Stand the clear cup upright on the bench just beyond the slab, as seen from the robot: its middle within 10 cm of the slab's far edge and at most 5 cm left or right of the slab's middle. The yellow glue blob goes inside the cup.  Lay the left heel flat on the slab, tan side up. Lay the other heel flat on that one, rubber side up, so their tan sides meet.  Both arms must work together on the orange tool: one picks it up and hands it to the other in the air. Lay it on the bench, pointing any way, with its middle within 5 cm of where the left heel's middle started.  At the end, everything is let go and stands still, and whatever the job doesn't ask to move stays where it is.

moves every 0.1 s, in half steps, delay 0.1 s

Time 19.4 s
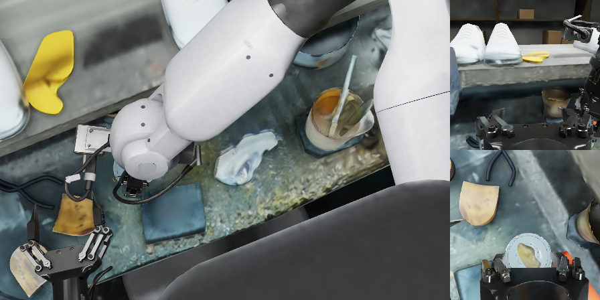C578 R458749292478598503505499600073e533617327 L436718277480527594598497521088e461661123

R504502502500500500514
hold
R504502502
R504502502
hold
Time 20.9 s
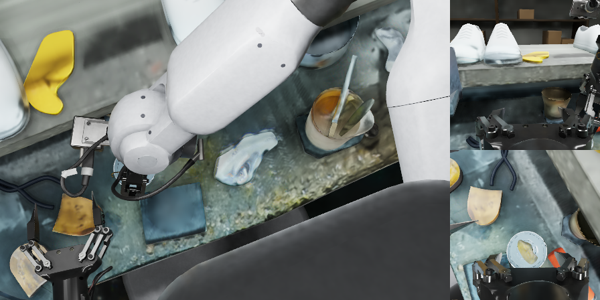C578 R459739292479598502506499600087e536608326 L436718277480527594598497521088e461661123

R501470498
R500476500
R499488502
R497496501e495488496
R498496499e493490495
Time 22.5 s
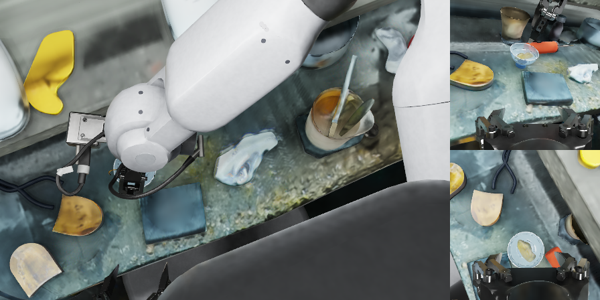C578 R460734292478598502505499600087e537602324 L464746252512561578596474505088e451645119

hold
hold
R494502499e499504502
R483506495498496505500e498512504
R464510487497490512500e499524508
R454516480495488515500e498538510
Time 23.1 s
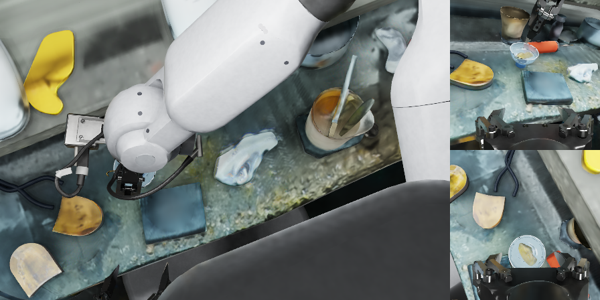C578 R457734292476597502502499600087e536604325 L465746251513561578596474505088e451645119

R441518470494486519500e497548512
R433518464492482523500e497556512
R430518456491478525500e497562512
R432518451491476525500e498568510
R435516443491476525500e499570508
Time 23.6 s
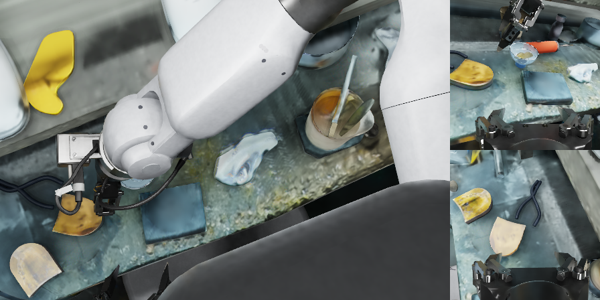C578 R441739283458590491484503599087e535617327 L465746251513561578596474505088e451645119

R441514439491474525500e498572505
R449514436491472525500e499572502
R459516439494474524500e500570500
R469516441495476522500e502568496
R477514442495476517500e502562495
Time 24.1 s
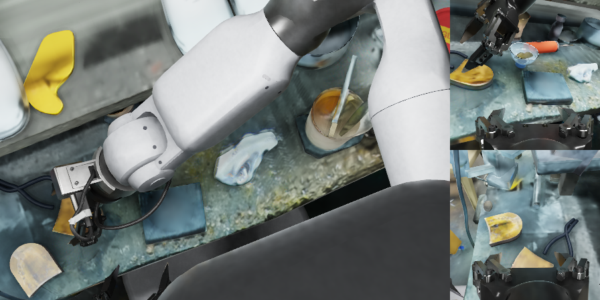C578 R428742267443578473458501591087e535634328 L465746251513561578596474505088e451645119

R482512451496480514500e502554495
R486510461497484512500e502544495
R492508468498488510500e502532495
R496506483498494504500e502520496
R499502493e501510498
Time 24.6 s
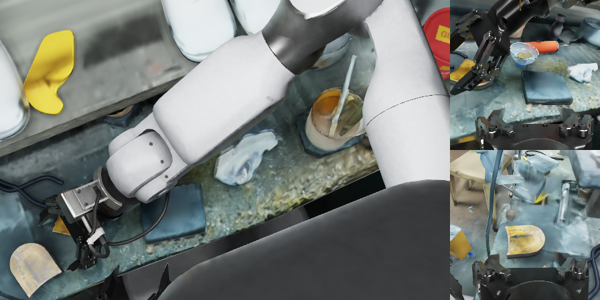C578 R425745256440571462444498583087e535645327 L465746251513561578596474505088e451645119

R496500500
hold
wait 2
R493510497
R490520493499502502500
R489526491
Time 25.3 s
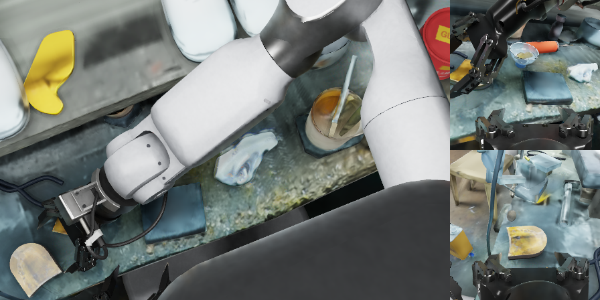C578 R423746255440570462444498583087e534647326 L465746251513561578596474505088e451645119

R491528492e474504491
R488526493e467498490
R488526497
R487524499
R491522496
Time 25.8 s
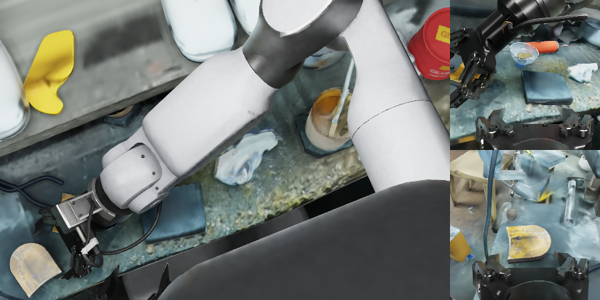C578 R420752252440570462444498583087e529649324 L465746251513561578596474505088e451645119

R493518497
R486514496
R480512491e473502488
R480508491e474498491
R486506496
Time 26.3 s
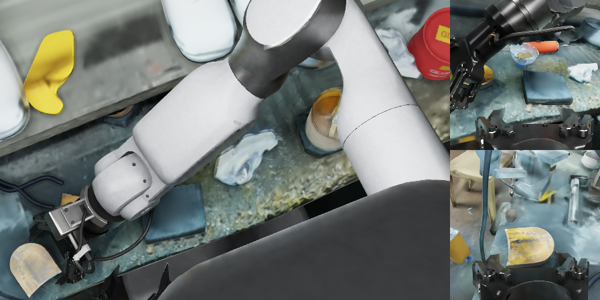C578 R417755249440570461444498583087e525652322 L465746251513561578596474505088e451645119

R492504503503502499477
R497502503501502498477
R499500502500502500484
R499500502500500500488
R500500500500500500488
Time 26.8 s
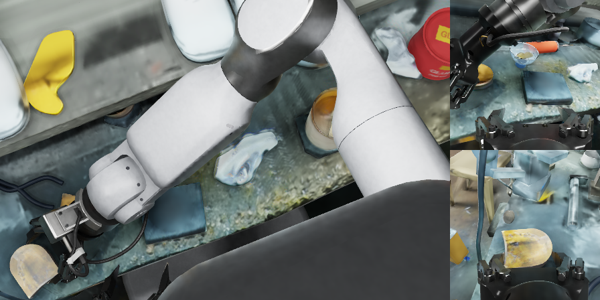C578 R415756249440570462445498584077e523652321 L465746251513561578596474505088e451645119

R500500500500500500488
R500492500
R500486500
R499474502
R498470504
R497470503
R503470503
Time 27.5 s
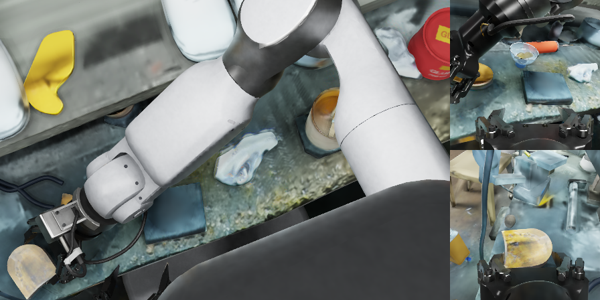C578 R416752249440570462445498584077e523649322 L465746251513561578596474505088e451645119

R508470508
R509470508
R508472506
R505482504
R501492503
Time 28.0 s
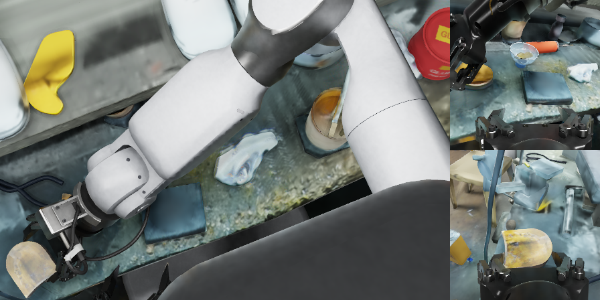C578 R417745250440570462445498583077e526645324 L465746251513561578596474505088e451645119

R499496502
R498496504
R498496504
hold
hold
hold
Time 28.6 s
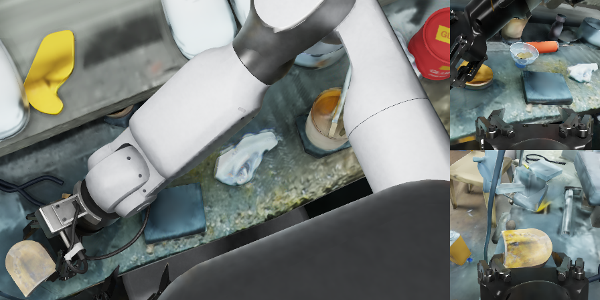C578 R418745251440570462445498584077e528644325 L465746251513561578596474505088e451645119

R507500505e509500504
R527500523499498502490e536500512
R557500545499494502490e571498522
R585502561497492501490e604494526
R609502565497492501490e626492522
R629502565499490502490e642490514
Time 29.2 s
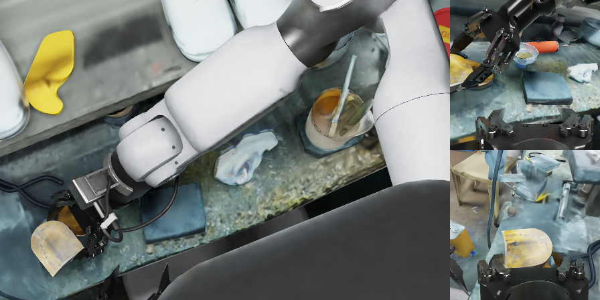C578 R431744261440569459441497581077e544644328 L465746251513561578596474505088e451645119

R642500554500488500490e650488502
R644500541499488497490e645486489
R637498525499488497490e631486479
R620500515501490498490e612486473
R593500506501492498490e584488473
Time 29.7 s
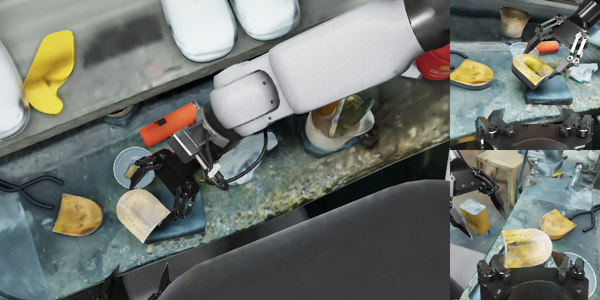C578 R466744274445569453433497574077e579640327 L465746251513561578596474505088e451645119

R556498501501494498490e549494482
R522498499e518498493
R503498497
hold
hold
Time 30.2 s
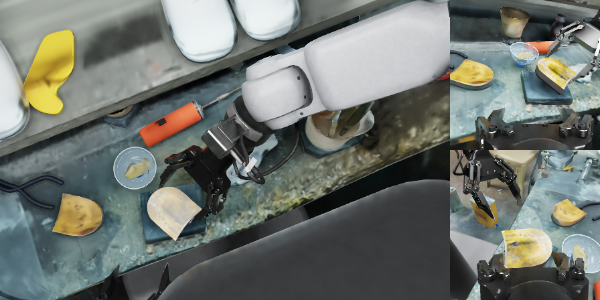C578 R476744274448570452431497572077e589639324 L465746251513561578596474505088e451645119

hold
R501512498
R501524498
R501526498e468488512
R503526499e462480516
R505528504
R505524504
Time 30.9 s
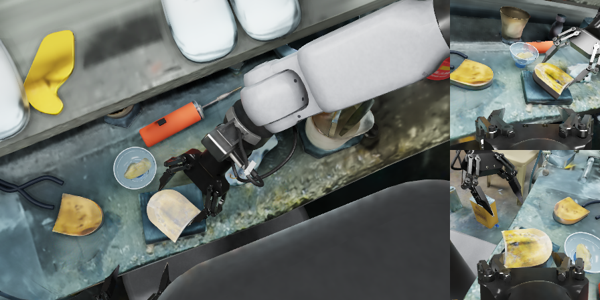C578 R476748274447570452430497572077e584638326 L465746251513561578596474505088e451645119

R503518499e474490508
R503510499498500499514e476486509
R504506502501500498512
R503506503501502498509
R504506500
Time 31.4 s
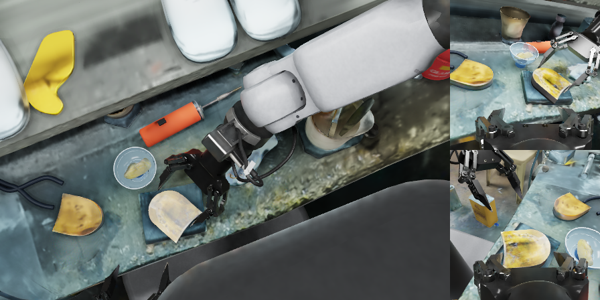C578 R476750274447570452431497572086e581636327 L465746251513561578596474505088e451645119

R504504500
R503504499
hold
R504492502
R505482504
R507474505
R505472504e499466502
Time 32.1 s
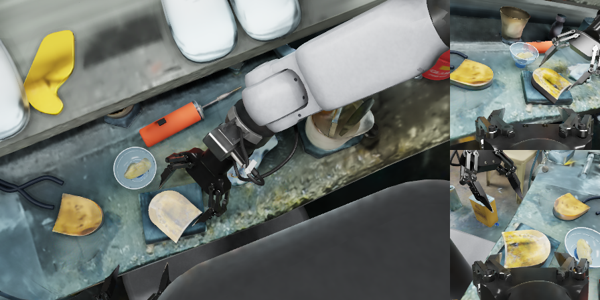C578 R477749275448570452431498572087e582634327 L465746251513561578596474505088e451645119

R505470504e499464502
R505470504
R505470502
R507470505
R507470505
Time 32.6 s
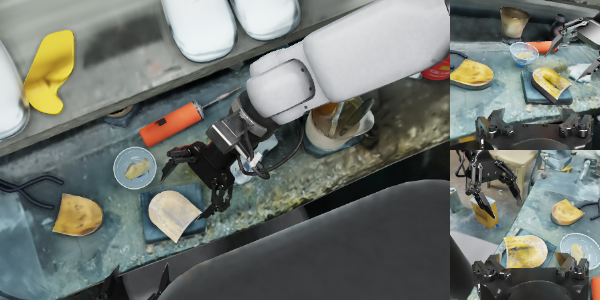C578 R478741276448570452431498572087e584628326 L465746251513561578596474505088e451645119

R505470504
R502482501
R500492500
hold
hold
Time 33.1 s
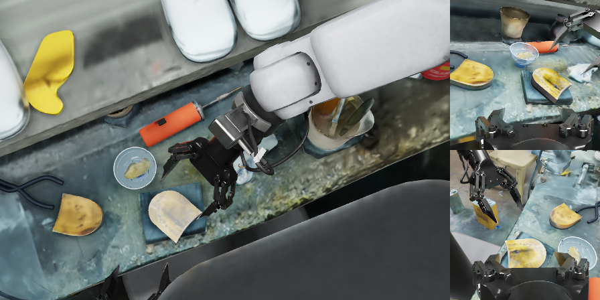C578 R479737276448570452431498572087e586625325 L465746251513561578596474505088e449646120

hold
L482504501496506505500e479502504
L436512507488516519500e430510515
L381506527482524536500e382516531
L352486549484528547500e359514548
L364464563488526547500e369506554
L408462551495516533500e414502543
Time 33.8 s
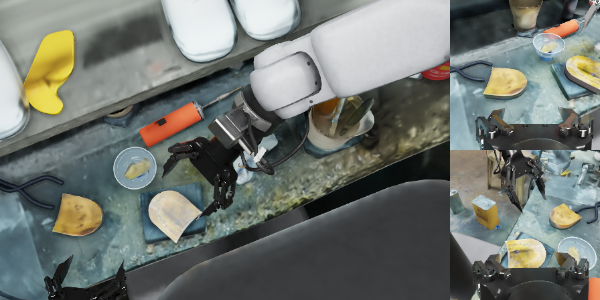C578 R479737277448570452431498572087e587625325 L441748255508575566599499490088e429647126

L463474530501506513500e465500520
L492492508
hold
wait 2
L499520513
L498542525
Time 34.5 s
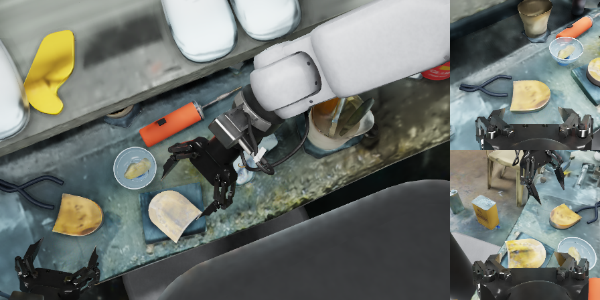C578 R479737277448570452431498572087e587625325 L433745261503576565599508485088e419648131

L496548524
L495542522e471534531
L494530515e471518527
L496522509
L504514515
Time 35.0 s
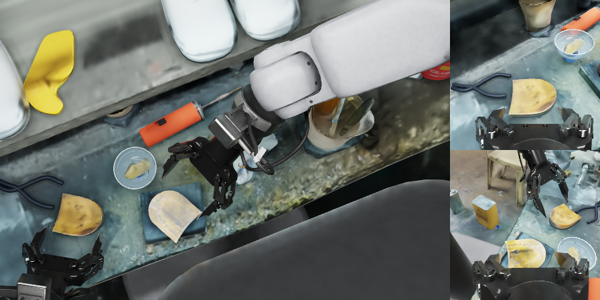C578 R479737277448570452431498572087e587625325 L432754266503576565599508485088e413657137

L507510525
L507506525e483524523
L505504519e479514523
L504504511500502500477
L501502503498500499477
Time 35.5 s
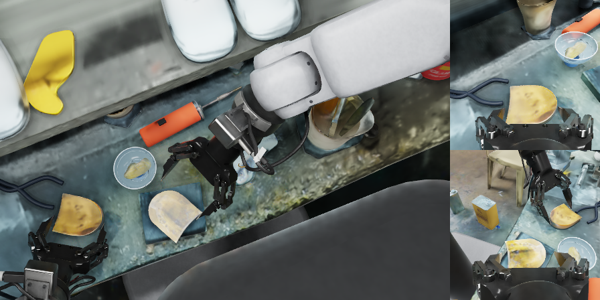C578 R479737277448570452431498572087e587625325 L434756271503576565599508485085e411661141

L498502499498500499483
L499502497500500500483
L499502497499500502483
L499496497
L501488498
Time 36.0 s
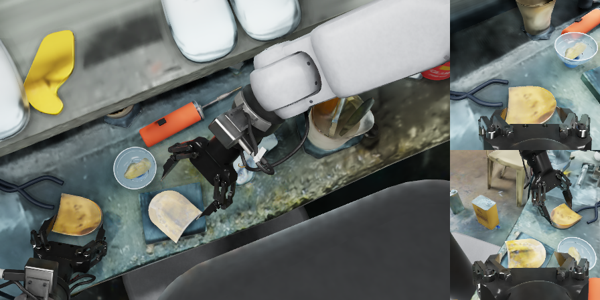C578 R479737277448570452431498572087e587625325 L434755271503576565598509485082e410661142

L500472500
L501460503e473464508
L501450494e465442504
L503444484
L503466488
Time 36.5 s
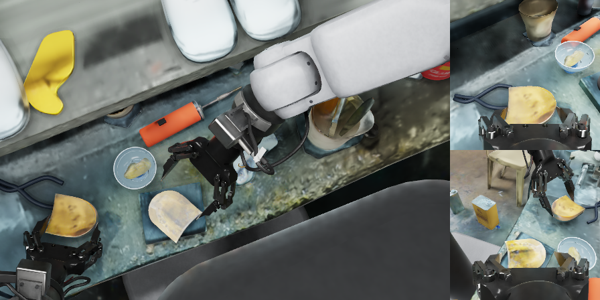C578 R479737277448570452431498572087e587625325 L433747269503576564599509485082e406655142

L503486497
L502496501
L502496501
hold
hold
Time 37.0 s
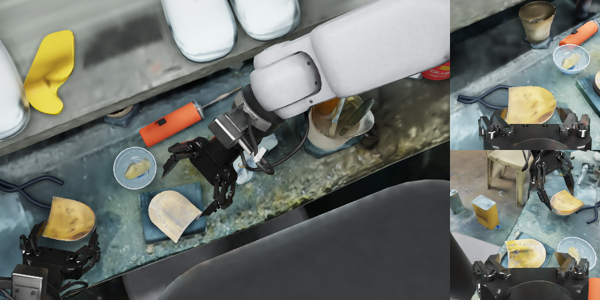C578 R479737277448570452431498572087e587625325 L433745268503576564598509485082e406650141

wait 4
L508504497500500496490e503502499
L530512487496498483490e510504493
L558522473490496467490e519508486
L582522466488494453490e528512482
L605510465489490441490e536514477
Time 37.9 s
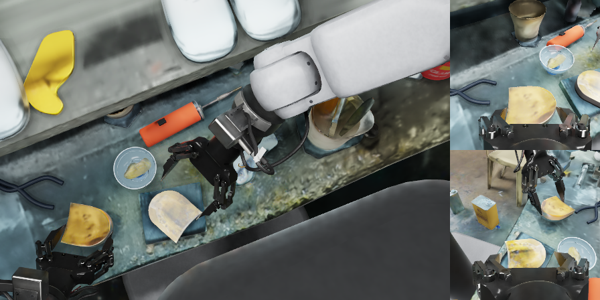C578 R479737277448570452431498572087e587625325 L443747265516577562599490486082e408651139

L621490468491488431490e544514474
L628462477495486421490e550516470
L619430493499482417490e555516469
L598400510507478414490e559514471
L568376525513474414490e560514472
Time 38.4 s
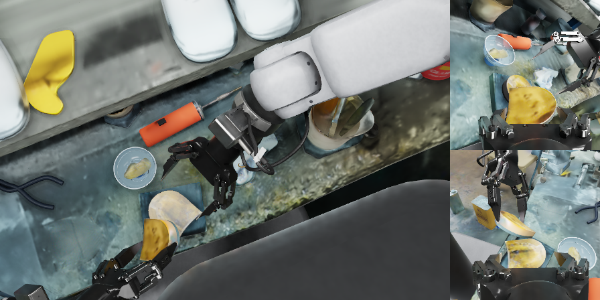C578 R479737277448570452431498572087e587625325 L476735261557552564569428498082e420655132

L530364531517472416490e561512474
L492358534524468421490e560512478
L457366529525466428490e559508480
L433380519525466437490e556506483
L420400509523468447490e548504486
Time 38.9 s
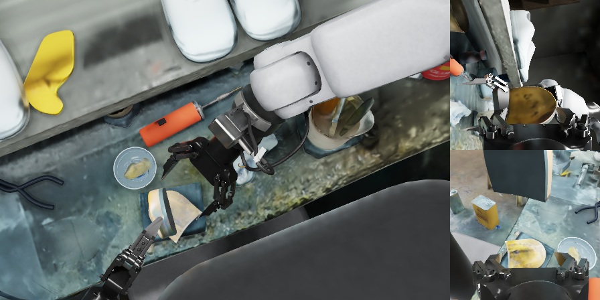C578 R479737277448570452431498572087e587625325 L476697269553492585504401488082e435658126

L421426500520472459490e540502489
L436450496515478471490e529502493
L461474494509486484490e519500495
L485490495505494493490e510500498
L496500498
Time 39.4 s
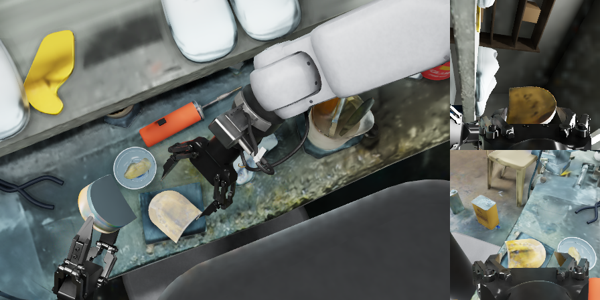C578 R479737277448570452431498572087e587625325 L461681269530468590480406473082e443658124

hold
hold
hold
hold
hold
hold
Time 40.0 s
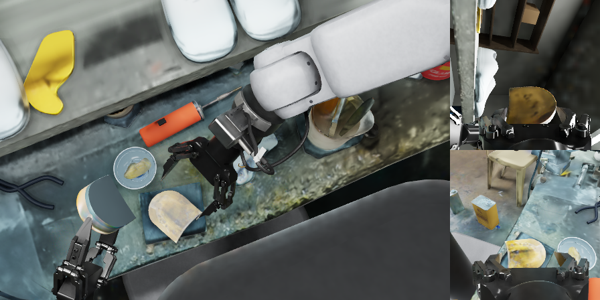C578 R479737277448570452431498572087e588625325 L461681269529467590480406472082e443658124

R493478497495502507500e512500497
R476418490483506523500e546498481
R459346489473512543500e585496461
R459294495471514557500e605498444
R472278503475512561500e605500435
R492304509483510554500e586500437
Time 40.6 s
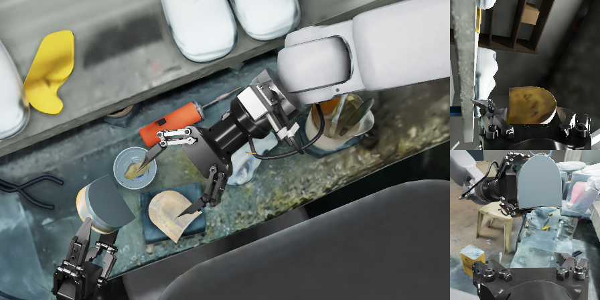C578 R471702275425538446439491579087e603624317 L461681269529467590480406472082e443659124

R501372507491508535500e554500456
R502448501498502514500e521500481
R501490498
hold
hold
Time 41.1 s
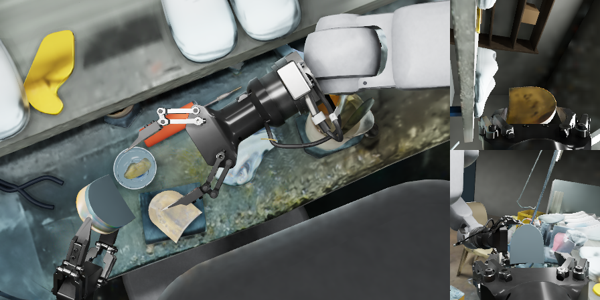C578 R471680276417518448445483582087e614625309 L461681269529467590480406472082e443659124

hold
R490502493
R480504487
R477504483
R480504485
R484504486
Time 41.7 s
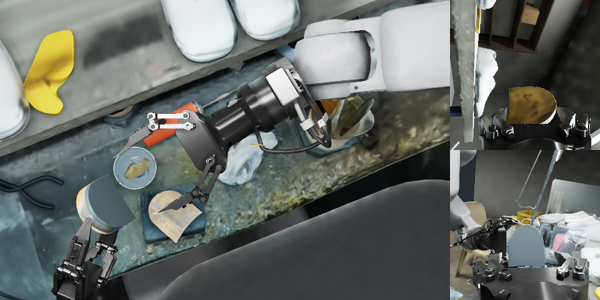C578 R467681274416518448445483582087e611625312 L461681269529467590480406472082e443659124

R484504486
R485504489
R487502490
R489502491
R489502491
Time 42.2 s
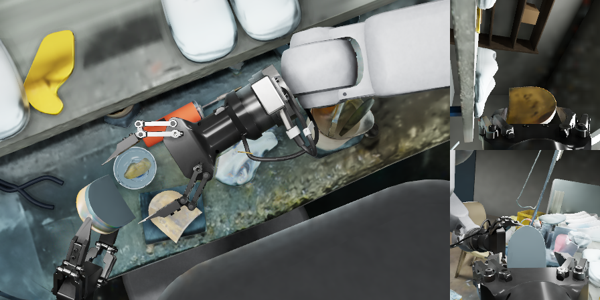C578 R464681272416518448445483582087e607625314 L461681269529467590480406472082e443659124

R489504491
R491502492
R492502492
R494502493
R494502493
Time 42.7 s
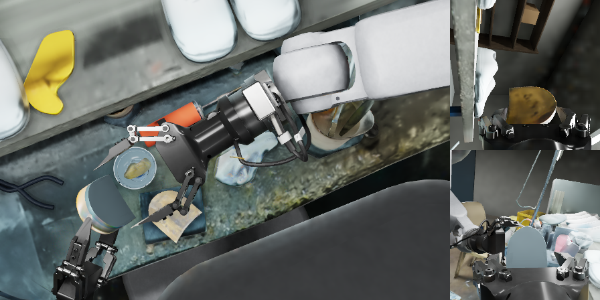C578 R461682271416518448445483582087e604626316 L461681269529467590480406472082e443659124

R493502495
R492502494
R492502494
R492502494
R492502494
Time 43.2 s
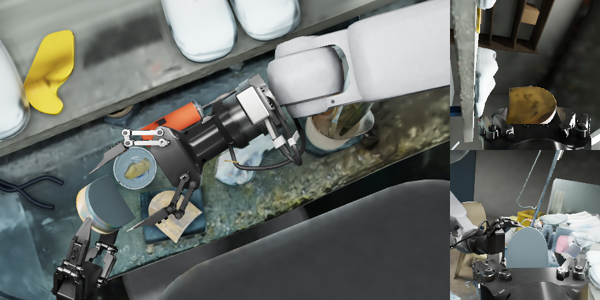C578 R459682269417518448445483582087e602626318 L461681269529467590480406472082e443659124

R493502495
R493502495
R493504495
R495502496501500498465
R498502499501500498465
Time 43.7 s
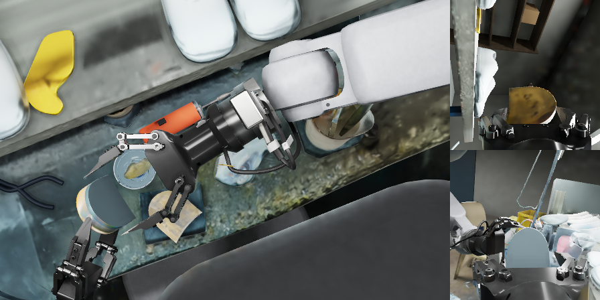C578 R458683268417518448445483582082e601627319 L461681269529467590480406472082e443659124

R499498497500500500475
R498498499502500501483
R498498499502500501483
R498498499500500500483
hold
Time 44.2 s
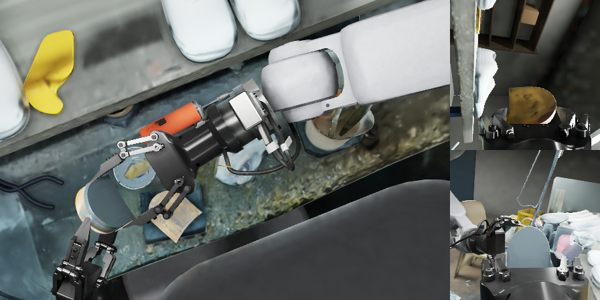C578 R458683268417519448445483582070e601627319 L461681269529467590480406472082e443659124

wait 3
L502500501498500499514
L502500501498500499506
L502500501500500500505
hold
L496500500
